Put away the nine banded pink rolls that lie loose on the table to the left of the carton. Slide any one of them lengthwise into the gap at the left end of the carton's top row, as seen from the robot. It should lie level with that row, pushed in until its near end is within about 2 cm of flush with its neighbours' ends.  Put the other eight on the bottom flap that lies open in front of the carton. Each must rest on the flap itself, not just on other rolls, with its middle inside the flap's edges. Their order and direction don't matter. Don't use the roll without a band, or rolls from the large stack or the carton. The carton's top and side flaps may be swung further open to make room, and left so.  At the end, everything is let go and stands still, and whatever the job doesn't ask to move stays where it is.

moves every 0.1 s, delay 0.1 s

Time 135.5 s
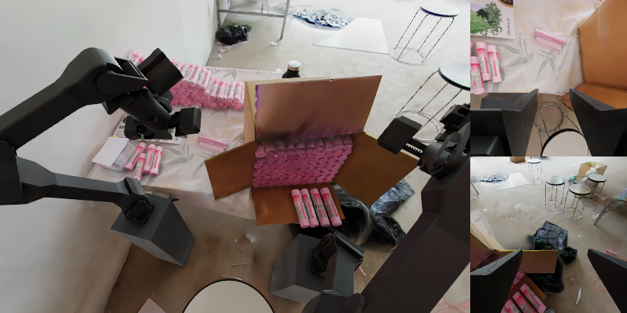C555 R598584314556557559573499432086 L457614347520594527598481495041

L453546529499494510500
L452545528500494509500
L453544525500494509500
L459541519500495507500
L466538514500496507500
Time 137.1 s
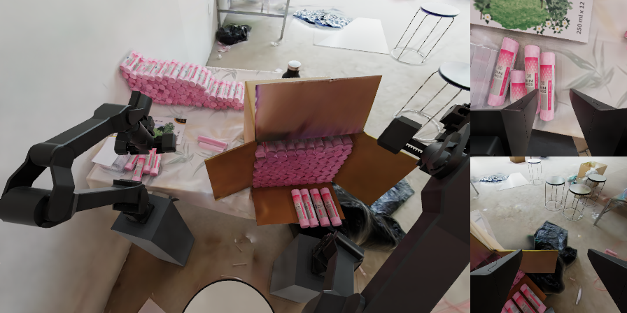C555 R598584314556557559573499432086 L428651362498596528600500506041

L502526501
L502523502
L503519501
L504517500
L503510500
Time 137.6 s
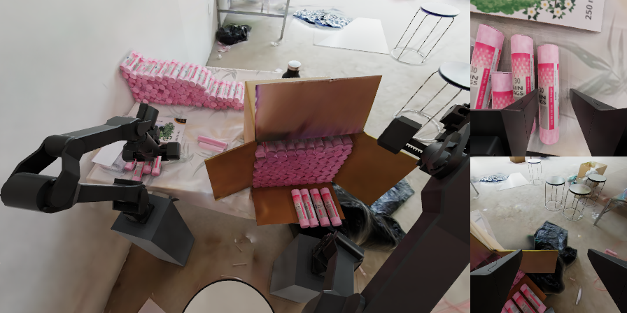C555 R598584314556557559573499432086 L429663363499596527600500504041

L501505499
L500502500500500500476
L500502500500500500476
L500501499500500500488
L500500499
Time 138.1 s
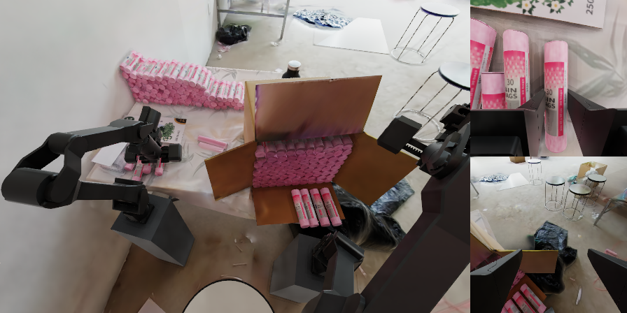C555 R598584314556557559573499432086 L429664363499596528600500504021

L500489499
L499479499
L500467500500500500506
L500461501
L500474501
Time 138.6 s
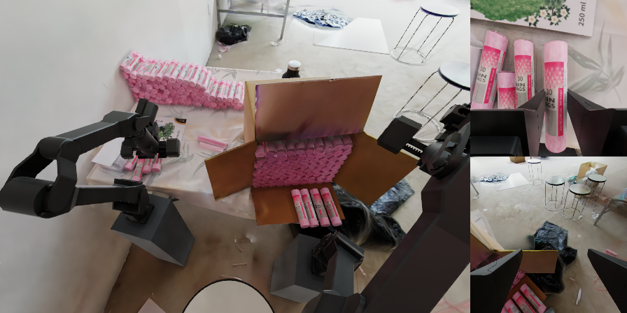C555 R598584314556557559573499432086 L429653363499596527600500505021

L500492500
hold
hold
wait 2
L510484498501501498500
L519468496501503496500
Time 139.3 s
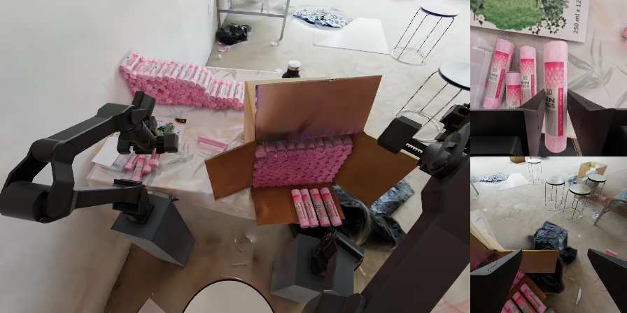C555 R598584314556557559573499432086 L430649363500596528600499503021

L532455489501505494500
L540452482500507493500
L544449474501508492500
L542449470501508491500
L541449466502508490500
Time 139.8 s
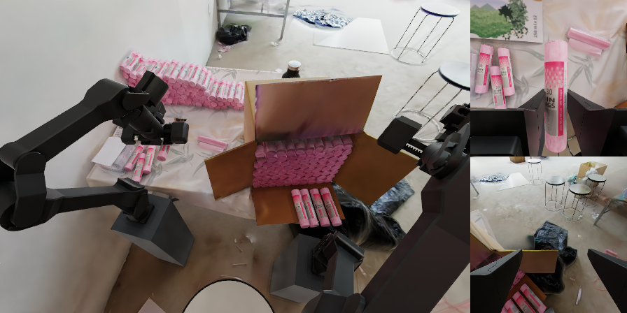C555 R598584314556557559573499432086 L449626353514595528599487492021

L539448466502508490500
L539448466503508489500
L539449466503507488500
L544453464501506487500
L546456464500505486500
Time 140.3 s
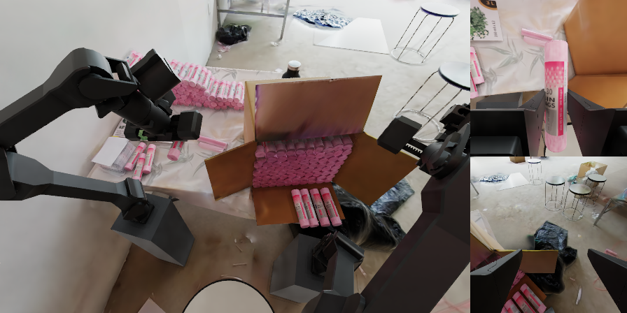C555 R598584314556557559573499432086 L467603337533590529594472479021

L551467461499505488500
L554476460498504490500
L558495460497501494500
L559508461497499497500
L558525466498497500500
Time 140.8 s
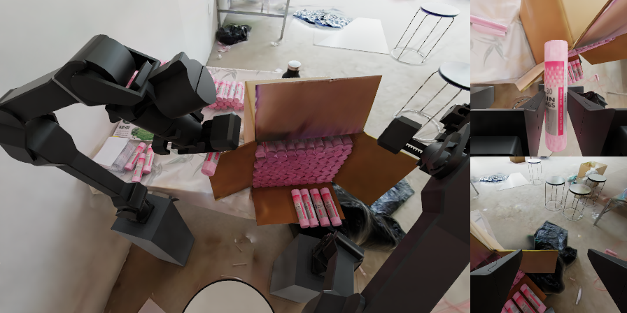C555 R598584314556557559573499432086 L496593316549584524587457475021

L555534472498495501500
L552545481499493502500
L550551486499492502500
L545556496498490501500
L542558502497489501500
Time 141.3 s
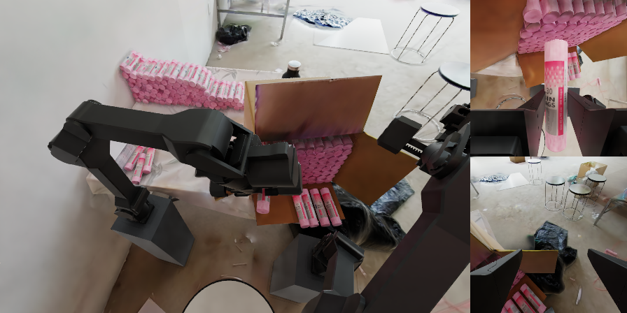C555 R598584314556557559573499432086 L521615306543586528590459487021

L537560510498489500500
L534562514498489500500
L527561515498491500500
L523556514498492500500
L520547510499495500500
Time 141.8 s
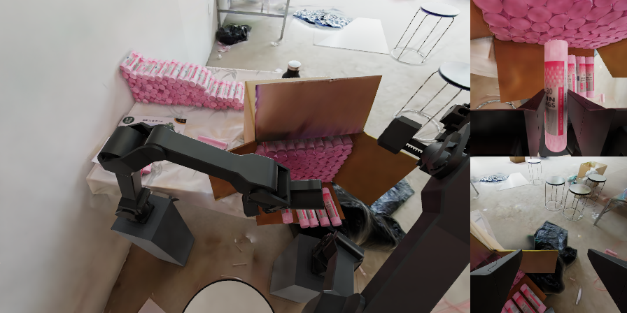C555 R598584314556557559573499432086 L536643312538587532591459503021

L519540506
L516529503
L515522502
L509512500
L503504500
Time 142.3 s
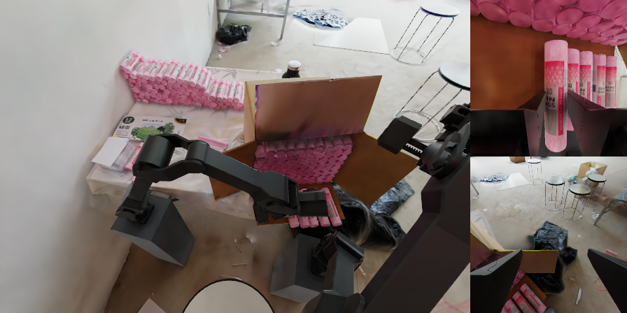C555 R598584314556557559573499432086 L543659314537587532591459507021

hold
hold
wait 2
L500499499500499500514
L500498501500499500513
L495486499500500499507
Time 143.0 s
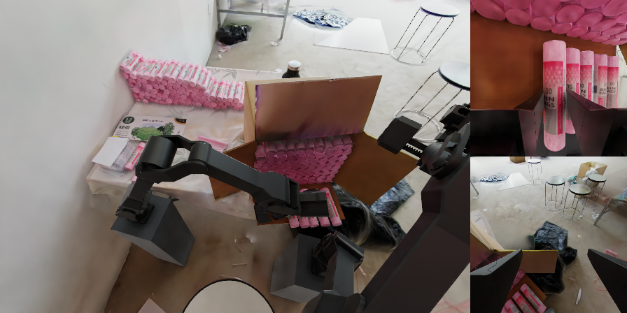C555 R598584314556557559573499432086 L544659314537587533591459507038

L488476498
L481460496
L478449494500501500500
L476438492500502500507
L474435492500503500507
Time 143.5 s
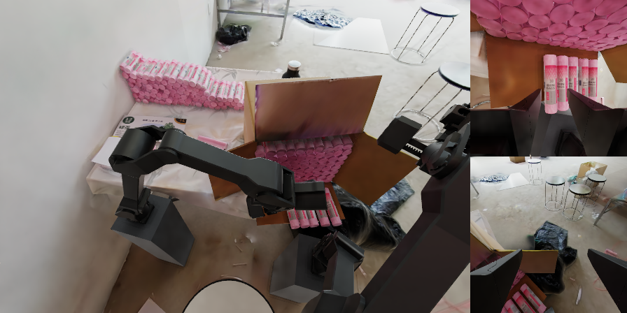C555 R598584314556557559573499432086 L536642312538587532591459506035

L469435494500504500500
L466436497500504499500
L460440502499504500500
L456442506499504499500
L451449514498504499500
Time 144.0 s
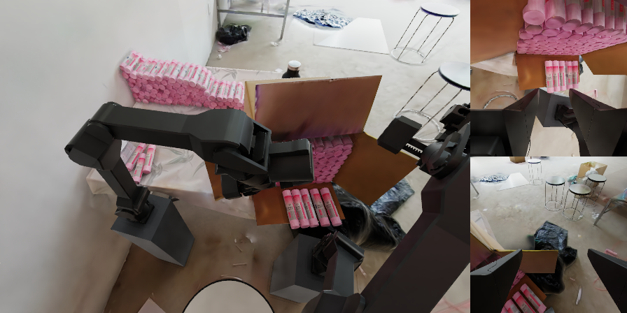C555 R598584314556557559573499432086 L518607312541587529590457500040

L447454520498504498500
L444466528498503499500
L442476533499503499500
L440494537500502502500
L440507539501501505500
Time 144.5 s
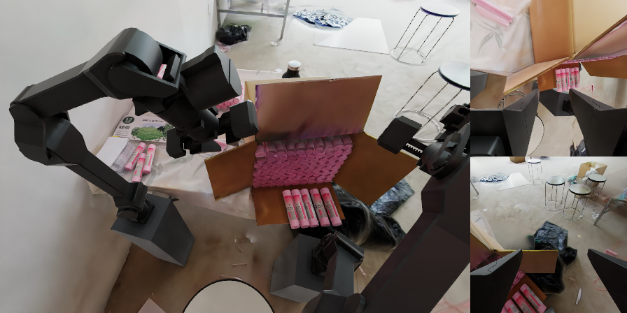C555 R598584314556557559573499432086 L490591326544587524589455497040

L442522538502499508500
L444532535501499510500
L447540532500499512500
L449543530500498512500
L450545528499498512500
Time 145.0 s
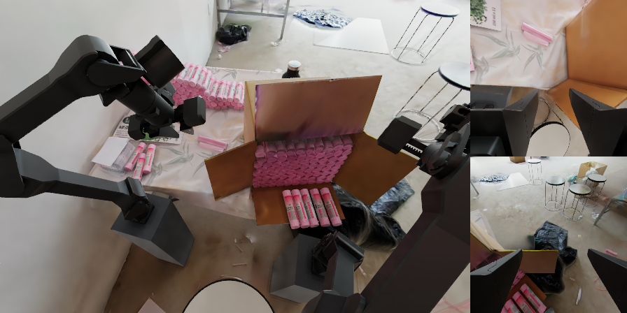C555 R598584314556557559573499432086 L463607344529592525596471498040

L450546528499497511500
L450544527499497510500
L449544529500497510500
L447541527501497511500
L448540525501498511500
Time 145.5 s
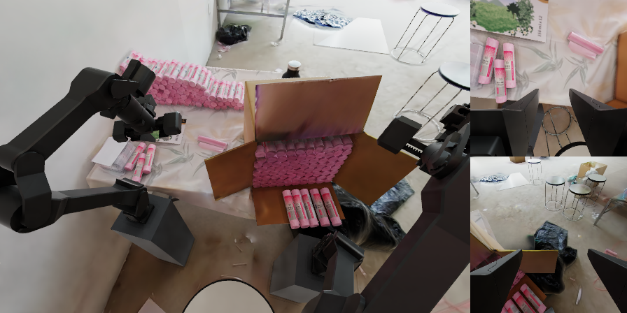C555 R598584314556557559573499432086 L440626357513596525599486504040

L455537519501498509500
L460537514501499508500
L475534507500499505500
L485532503500500503500
L494519501
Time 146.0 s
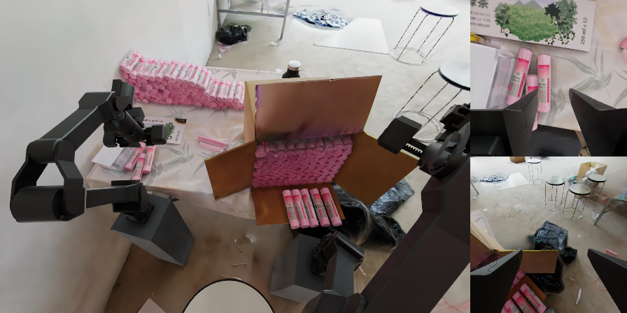C555 R598584314556557559573499432086 L422644364500596528600498506040

L497506500
hold
hold
hold
L500510501
L500520502
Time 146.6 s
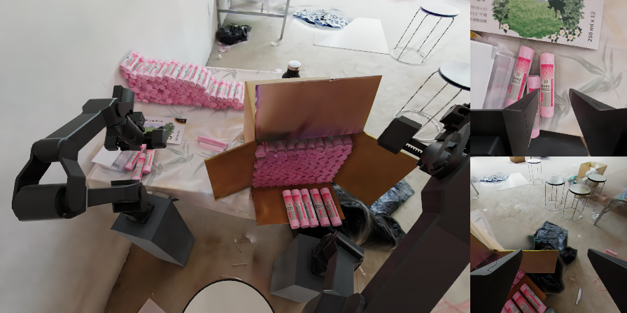C555 R598584314556557559573499432086 L421648364500596528600499506040

L501530502
L501534502499501501500
L503530501
L505524500
L505514500
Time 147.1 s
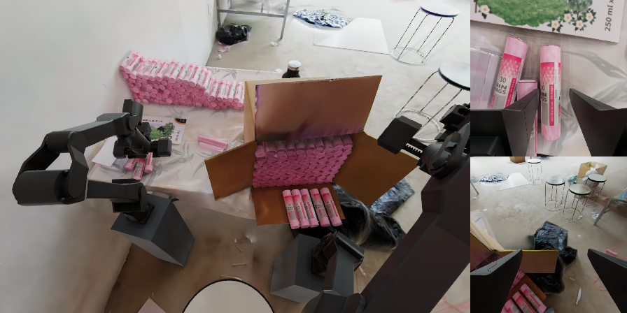C555 R598584314556557559573499432086 L421661365499596527600500505040

L501506499
L500502500500500500476
L499503500500500500476
L500501500500500500489
L500500499500500500495
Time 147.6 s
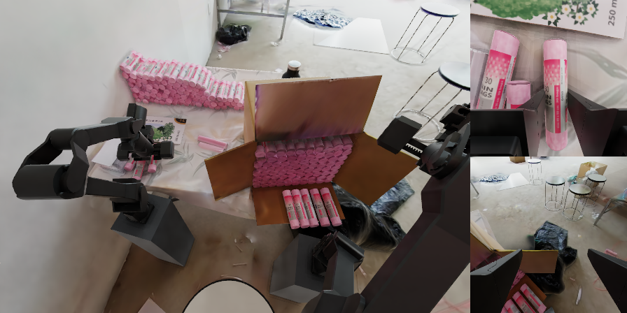C555 R598584314556557559573499432086 L422664366500596528600499505022

L500490499500500500495
L500479499500500500495
L500468500500500500505
L499461501
L500475500
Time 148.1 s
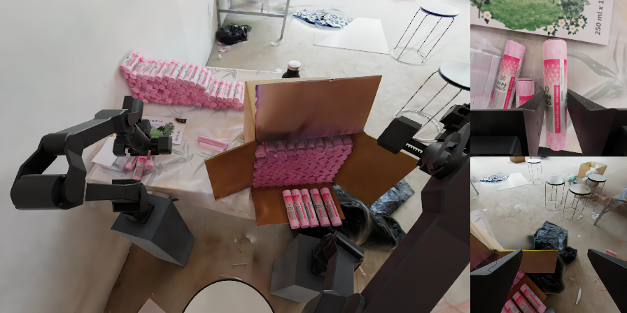C555 R598584314556557559573499432086 L422653366499596528600499505022

L500492500
hold
hold
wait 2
L511485497500500498500
L523470495500502496500
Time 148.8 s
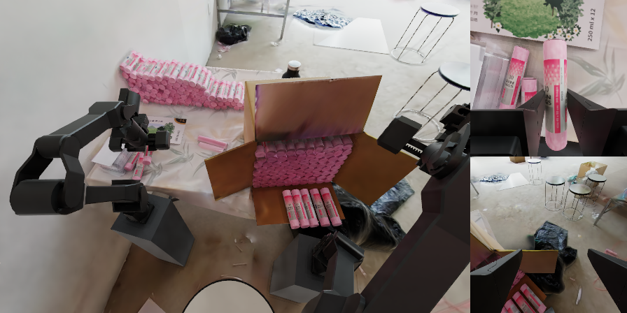C555 R598584314556557559573499432086 L423649366500596528600499504022

L538459488500504493500
L547456482500505491500
L551454475500505490500
L549454470499505489500
L546452468500506489500
